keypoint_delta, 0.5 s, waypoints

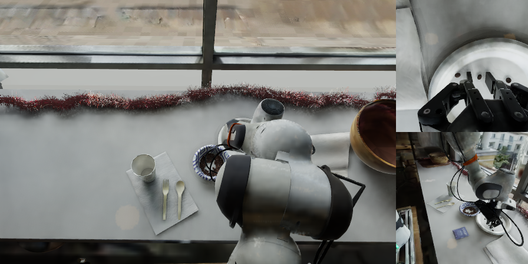R 223 1024 440, -1 100 0, -100 -1 -1, 30. Camera 1039, 0 89 46, 100 0 0

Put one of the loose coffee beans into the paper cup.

R498500502498500500507501499
